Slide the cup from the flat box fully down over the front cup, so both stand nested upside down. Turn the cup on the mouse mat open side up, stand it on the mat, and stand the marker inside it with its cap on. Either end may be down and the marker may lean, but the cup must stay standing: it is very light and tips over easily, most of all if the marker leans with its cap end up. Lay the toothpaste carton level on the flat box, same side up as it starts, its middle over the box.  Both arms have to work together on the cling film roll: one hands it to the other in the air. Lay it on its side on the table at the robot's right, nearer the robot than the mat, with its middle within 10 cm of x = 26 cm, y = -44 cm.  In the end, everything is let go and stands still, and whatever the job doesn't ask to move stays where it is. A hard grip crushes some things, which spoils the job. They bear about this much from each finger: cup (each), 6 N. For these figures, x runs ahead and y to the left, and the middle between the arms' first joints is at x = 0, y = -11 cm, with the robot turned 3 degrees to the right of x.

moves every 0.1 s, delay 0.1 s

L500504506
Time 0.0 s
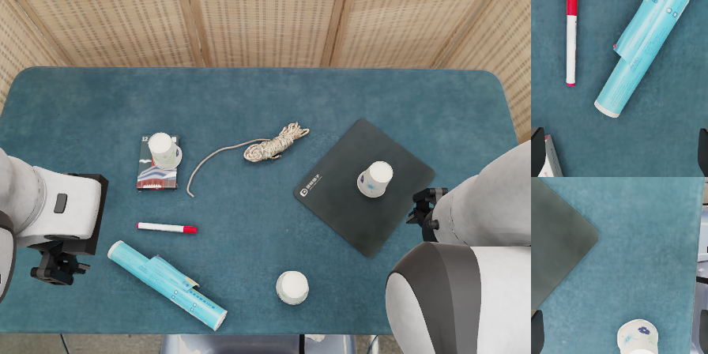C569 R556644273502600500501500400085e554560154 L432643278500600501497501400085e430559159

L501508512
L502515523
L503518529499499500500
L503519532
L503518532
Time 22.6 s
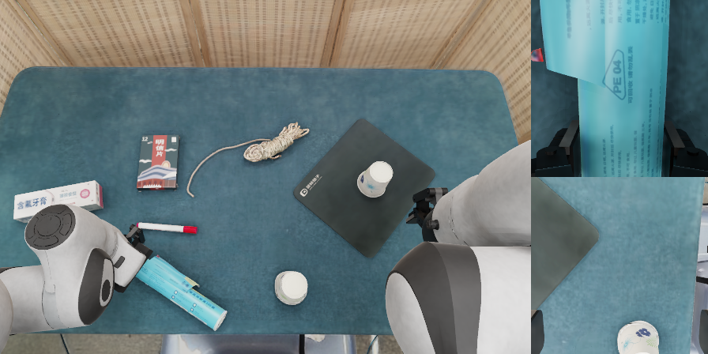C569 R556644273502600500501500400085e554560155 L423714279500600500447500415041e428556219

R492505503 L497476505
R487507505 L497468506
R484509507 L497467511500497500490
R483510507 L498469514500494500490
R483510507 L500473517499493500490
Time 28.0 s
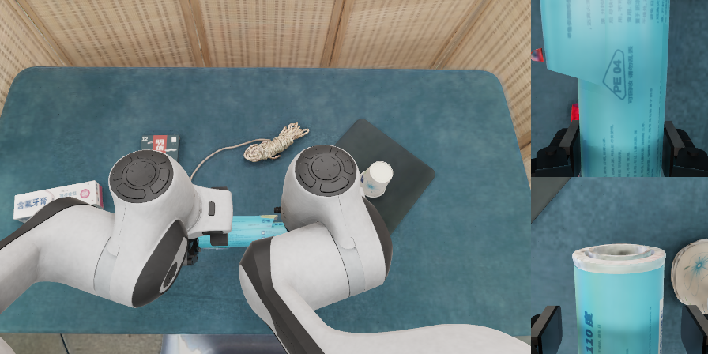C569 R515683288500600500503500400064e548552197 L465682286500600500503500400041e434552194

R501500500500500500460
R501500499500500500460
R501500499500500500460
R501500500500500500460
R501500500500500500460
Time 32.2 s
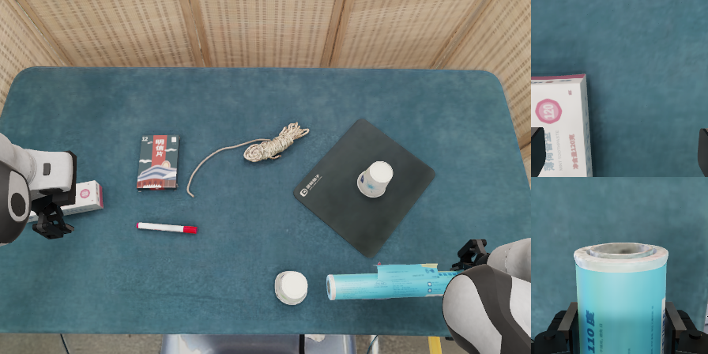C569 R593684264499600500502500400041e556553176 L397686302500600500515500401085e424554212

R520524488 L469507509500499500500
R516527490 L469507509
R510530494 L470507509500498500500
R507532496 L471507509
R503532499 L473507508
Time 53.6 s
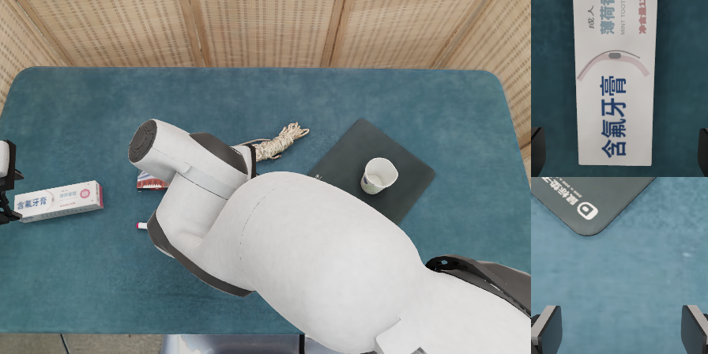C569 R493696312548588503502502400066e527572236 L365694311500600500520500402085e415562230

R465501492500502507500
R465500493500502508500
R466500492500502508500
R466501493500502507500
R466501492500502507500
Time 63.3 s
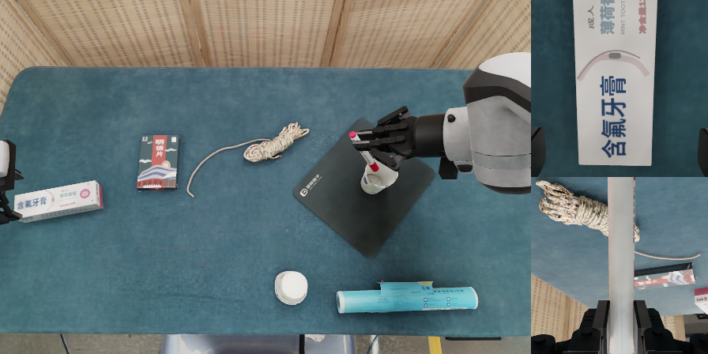C569 R546666332425561524469500405013e566559222 L365694311500600500520500402085e415562230

R507498503
R507499502501501502490
R505500501
hold
hold
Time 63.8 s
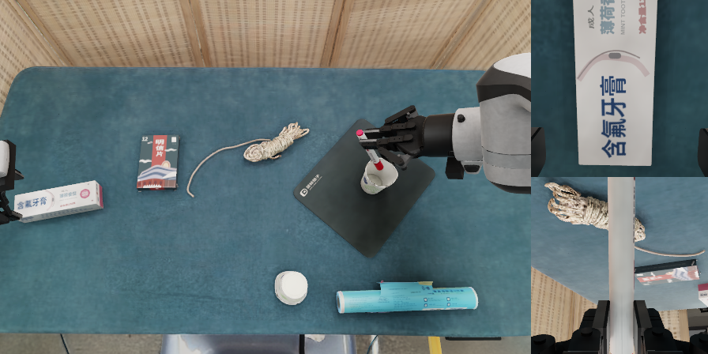C569 R549666332424560526468500405013e567560223 L365694311500600500520500402085e415562230

hold
hold
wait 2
R501505500
R503510499
R507522498
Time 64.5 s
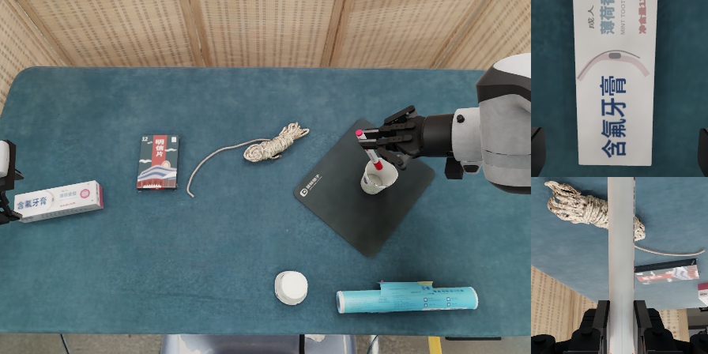C569 R549666332424559526468500405013e567560224 L365694311500600500520500402085e415562230

R510530498
R510531498
R508526498
R505514500
R504512500
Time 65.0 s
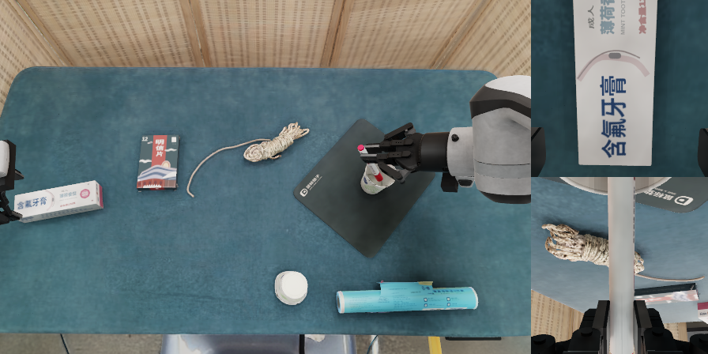C569 R552679330423559526468500405013e571564229 L365694311500600500520500402085e415562230

R505513500
R505513500
R504511501
R503508501
R503508500
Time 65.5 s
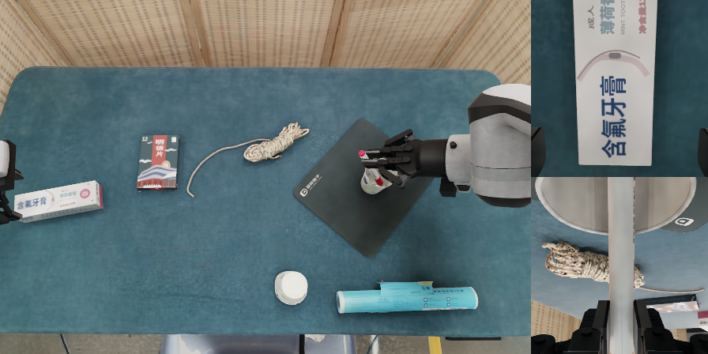C569 R554685330424559526468500405013e573566232 L365694311500600500520500402085e415562230

R503508500
R503507501
R503508501
R502507501
R502504501
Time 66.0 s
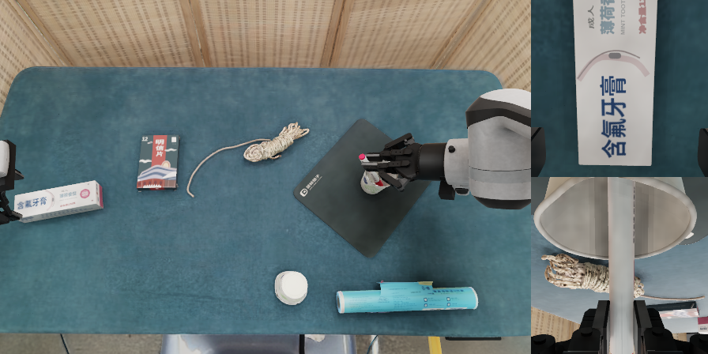C569 R555688329424559526468500405013e575567234 L365694311500600500520500402085e415562230

hold
hold
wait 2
R500501500499500500540
R500500500499500500540
R500500500500499500540
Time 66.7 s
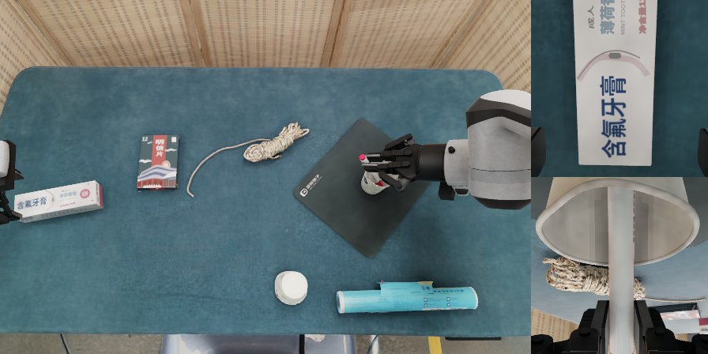C569 R556689330424559526468500405019e575568234 L365694311500600500520500402085e415562230

R500500500500499500532
R505496498500500500523
R510492497500500500515
R519483493500500500507
R523479491
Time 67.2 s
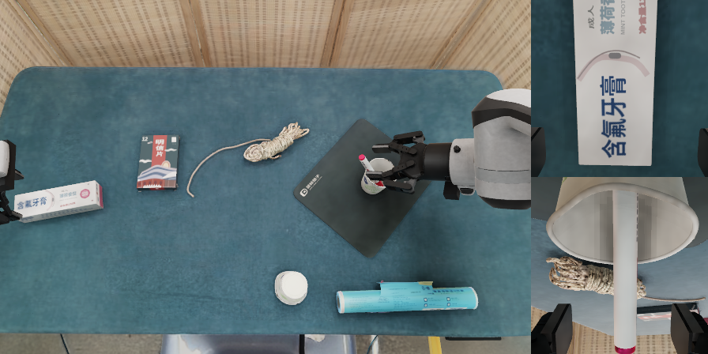C569 R559687329424559526468500405055e575567233 L365694311500600500520500402085e415562230

R521474492
R516472493
R512469495
R512468494
R507481496
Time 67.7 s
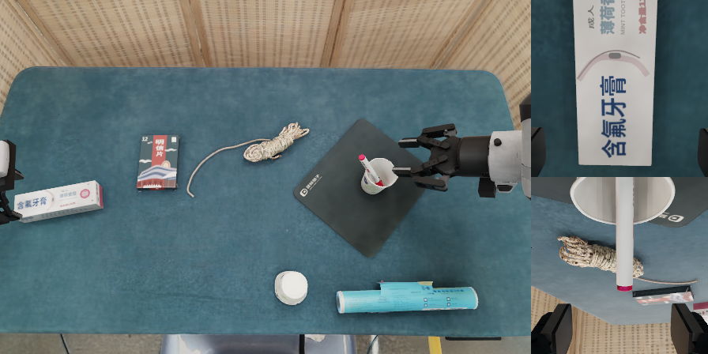C569 R568673326424559526468500405055e574563226 L365694311500600500520500402085e415562230

R501495498
R498504500
R499502500
hold
hold
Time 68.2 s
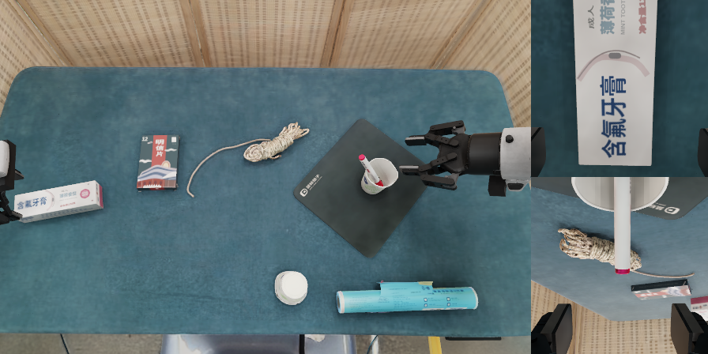C569 R569670326424559525468500405055e573561224 L365694311500600500520500402085e415562230

hold
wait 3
L504504502
L508508503
L516517506
L520522507
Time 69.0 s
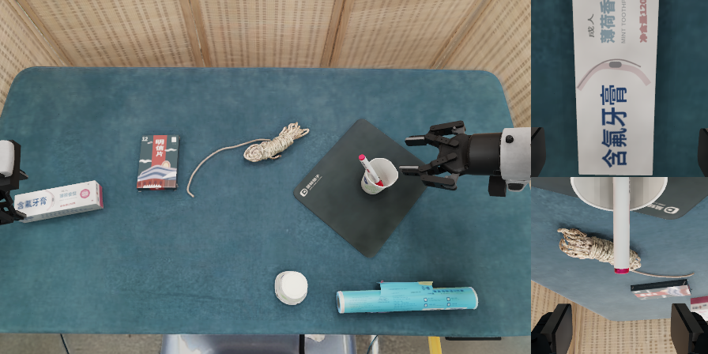C569 R569670325424559525468500405055e573561223 L367696311500600499519499402085e415563231

L518525506501500500491
L512521504501500500491
L507517502500500500494
L506513502
L505511503
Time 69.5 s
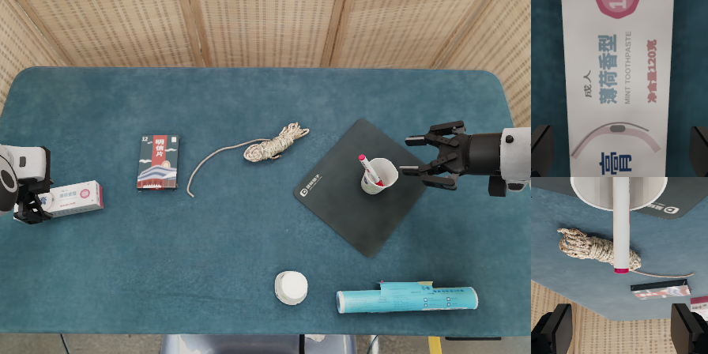C569 R569670325424559525468500405055e573561223 L374707313500600499519499402076e415566237

L503510502
L502509501
L502507501
L502507501
L502507501
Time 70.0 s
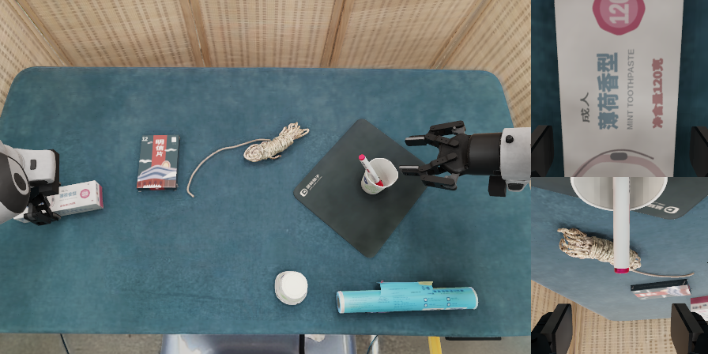C569 R569670325424559525468500405055e573561223 L375711314500600499519499402076e415568240

L501506501
L501504501501500500460
L500501501501500500460
L500500501501500500460
L500501500500500499460
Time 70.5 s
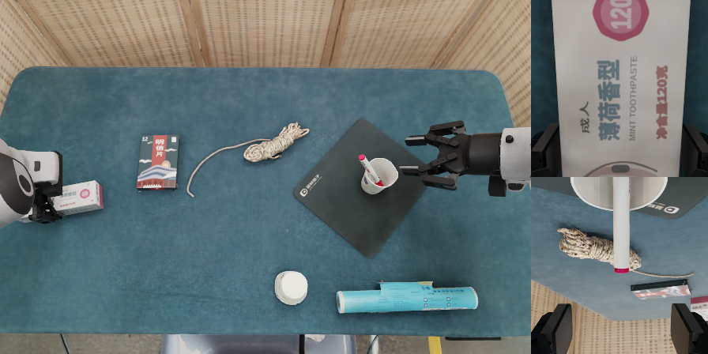C569 R569670325424559525468500405055e573561223 L376713314500600499519500402059e415569241

L500501500500500499460
L500502500500500500460
L500502500500500500460
L500502500500500500460
hold
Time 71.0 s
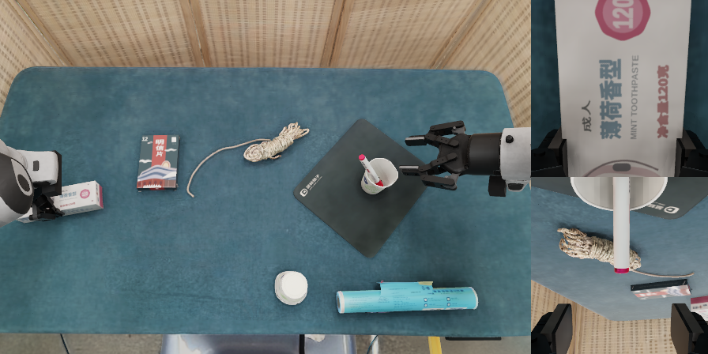C569 R569670325424559525468500405055e573561223 L376713314500600500519500402050e415569241

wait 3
L500495500
L500489500
L501476500
L502467500
L511472503
L518483507
L527496511
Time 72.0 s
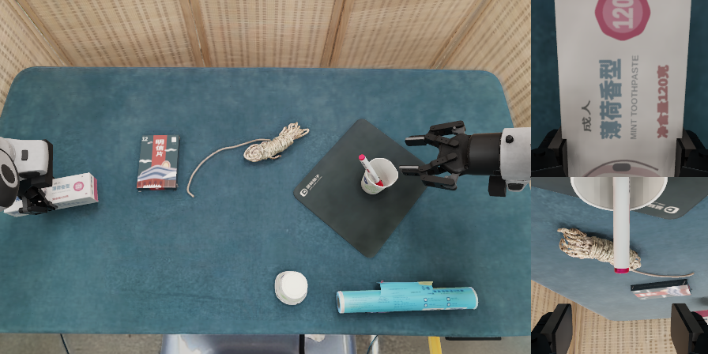C569 R569670325424559525468500405055e573561223 L378702315501600500519500402050e417564235

L529499514
L530498515
L529498516
L529499515
L529499515
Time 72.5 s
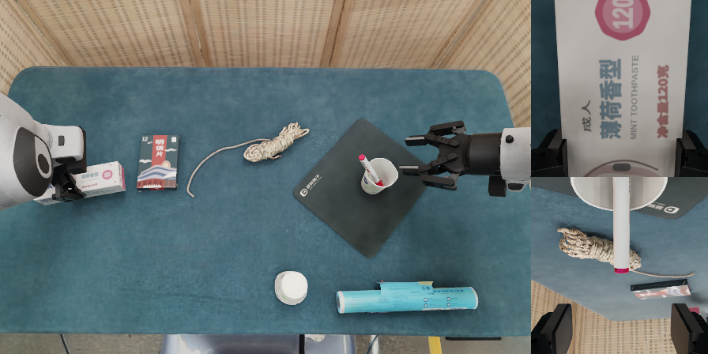C569 R569670325424559525468500405055e573561223 L394701322501600500519500402050e422564236

L529499515
L530498515
L529499516
L529499516
L529499516
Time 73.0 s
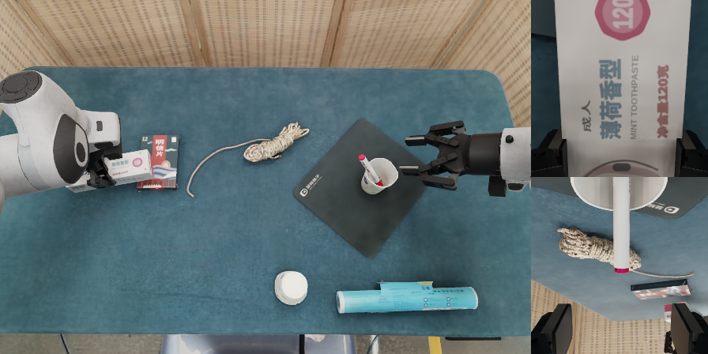C569 R569670325424559525468500405055e573561223 L410701330501600500519500402050e426566239

L530498515
L529498515
L527499515
L516499509
L513501507
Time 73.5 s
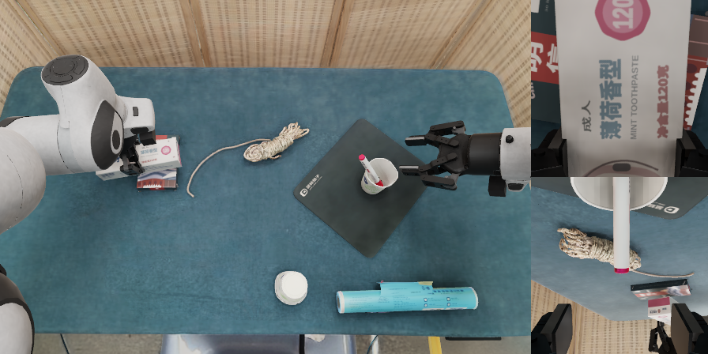C569 R569670325424559525468500405055e573561223 L426701337501600500519500402050e431569243

L512501507
L517502510
L511506506
L502508502
L497508501
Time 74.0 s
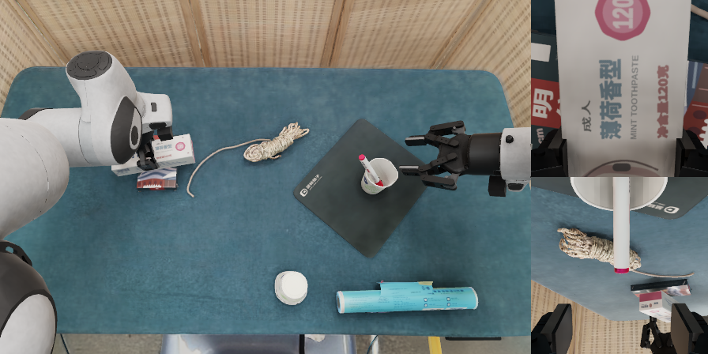C569 R569670325424559525468500405055e573561223 L432704340500600499519499402050e433571246

L500506502
L502505501
L501506501
L500506502
L501504502
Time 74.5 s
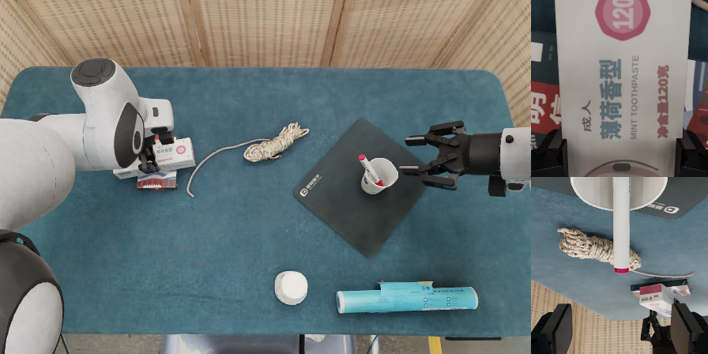C569 R569670325424559525468500405055e573561223 L432708340500600499519499402050e433573248

L501501502
hold
hold
hold
L500499501500499500535
L500499501500499500535
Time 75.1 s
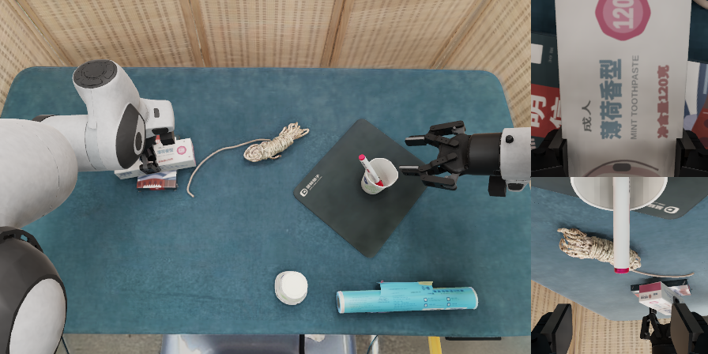C569 R569670325424559525468500405055e573561223 L432709340500600499519499402050e433573249

L500499500500500500535
L500499499500500500528
L500495499500500500519
L500491499500500500510
L500480499
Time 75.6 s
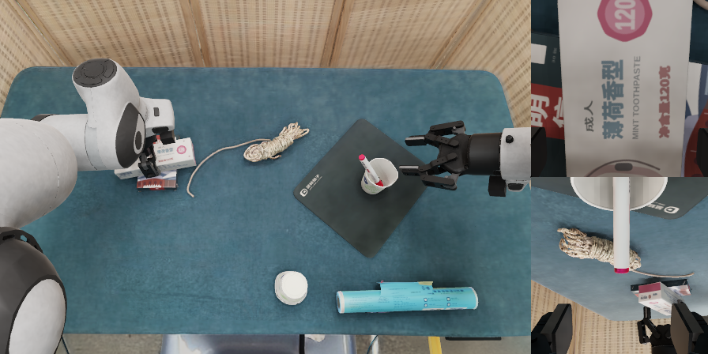C569 R569670325424559525468500405055e573561223 L432708341500600500520500402084e433573248

L499474499
L499470499
L499471498
L499472498
L499471498
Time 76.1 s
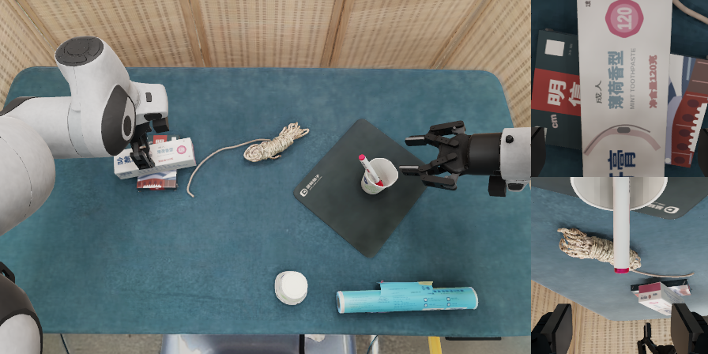C569 R569670325424559525468500405055e573561223 L432694341501600500519500402085e433568242

L498483499
L499495499
L499504500
L499502501
hold
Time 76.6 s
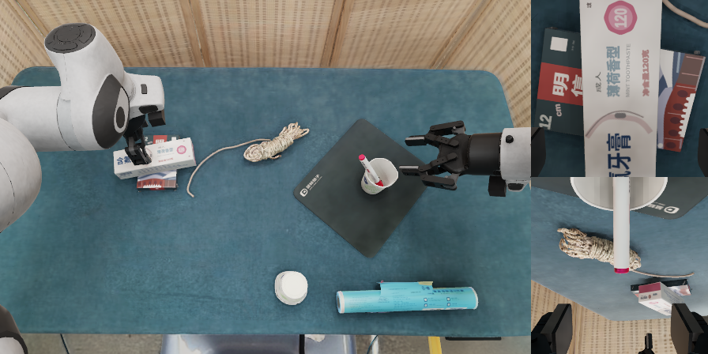C569 R569670325424559525468500405055e573561223 L432689341501600499519499402085e432566239

hold
hold
hold
hold
hold
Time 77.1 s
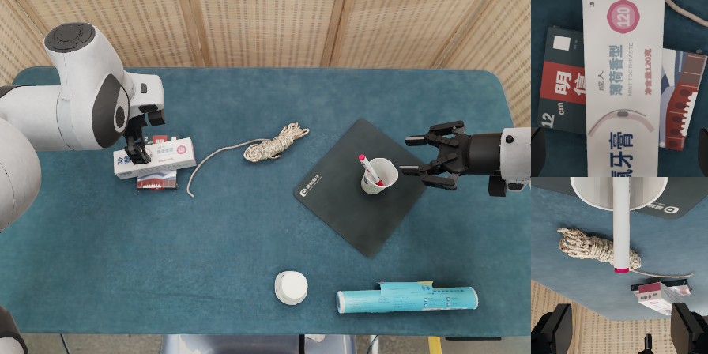C569 R569670325424559525468500405055e573561223 L432688341500600500520500402085e432566239

hold
hold
hold
hold
hold
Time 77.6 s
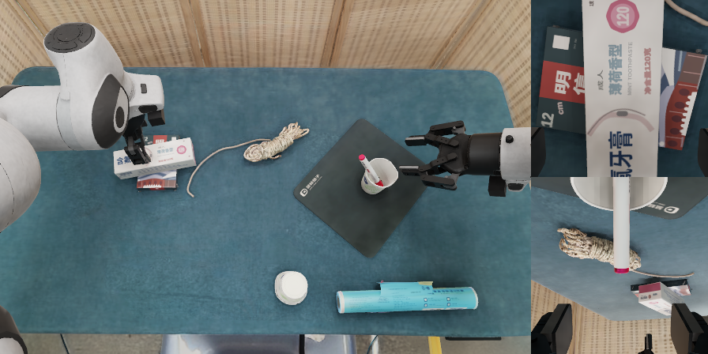C569 R569670325424559525468500405055e573561223 L432688341500600500520500402085e432566238

hold
hold
hold
hold
hold
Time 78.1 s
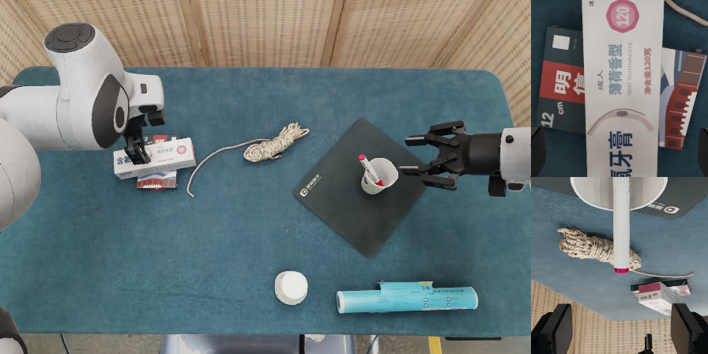C569 R569670325424559525468500405055e573561223 L432688341500600500520500402085e432565238

done
